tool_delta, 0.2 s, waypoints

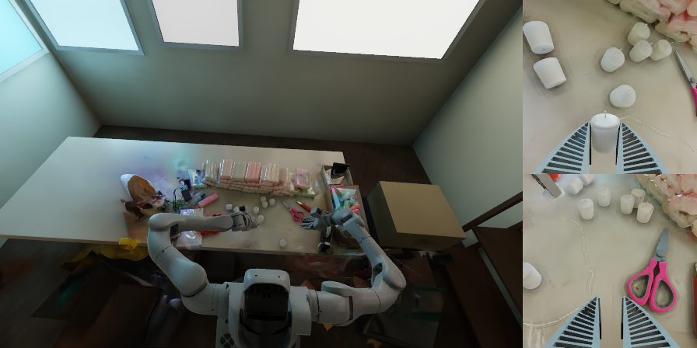R 298 1256 614, -53 80 26, 44 0 90, 28. L -1 1255 606, 25 89 38, 93 -33 16, 35. Camera 1327, 2 78 63, 100 -3 0

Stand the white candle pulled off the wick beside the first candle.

R500500500500500500502 L487506496495507507494
